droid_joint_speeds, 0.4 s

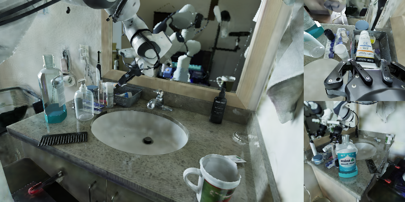R joints -3 35 11 -90 37 113 63, 648 216 101, -16 64 -75, 97 24 -1, 60. Camera -24 -376 397, 80 46 -39, 53 -84 9

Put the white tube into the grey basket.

[0.01, 0.04, 0.00, -0.01, 0.01, 0.05, -0.03, 0.78]
